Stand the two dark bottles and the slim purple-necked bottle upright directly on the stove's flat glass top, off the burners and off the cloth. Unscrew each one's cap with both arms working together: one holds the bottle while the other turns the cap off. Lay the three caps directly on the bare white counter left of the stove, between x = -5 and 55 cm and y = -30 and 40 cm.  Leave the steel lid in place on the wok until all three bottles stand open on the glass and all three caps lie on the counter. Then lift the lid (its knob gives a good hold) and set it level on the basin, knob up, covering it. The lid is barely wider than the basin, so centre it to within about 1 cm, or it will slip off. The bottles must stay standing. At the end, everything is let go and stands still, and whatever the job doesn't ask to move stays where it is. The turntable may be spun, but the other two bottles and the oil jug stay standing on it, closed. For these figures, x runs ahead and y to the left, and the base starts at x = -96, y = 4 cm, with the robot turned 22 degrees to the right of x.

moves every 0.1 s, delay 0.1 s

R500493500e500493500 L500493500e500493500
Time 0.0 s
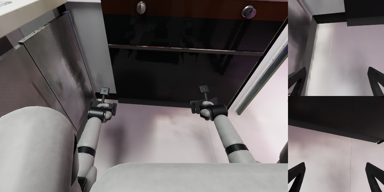C545 R586655386513565575598478502089e576602268 L447658384487566574598520499089e457603267

R499488499e500486499 L499482503e500485501
R499482499e500480499 L499476503e500480501
R500480499e500478500 L499475502e500478501
R500480499e500478500 L499476501e500478500
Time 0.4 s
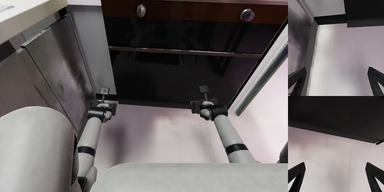C546 R585657382513565575598478501089e575605265 L447660381488566574598520498089e456606264

R500480499e500478499 L500475502e500478500
R501480499e500478500 L500475502e500478501
R500480499e500478499 L500475502e500478501
R500480499e500478499 L499475502e500478501
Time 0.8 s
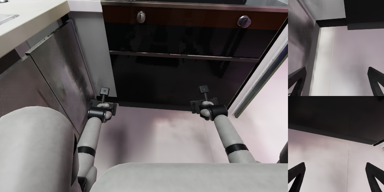C546 R584654387512565575598478503089e576602269 L446657384487566574598520500089e457604267

R500480499e500478499 L499475502e500478501
R500480499e500478499 L500475502e500478501
R500480499e500478499 L500475502e500478500
R499480499e500478499 L499475502e500478500
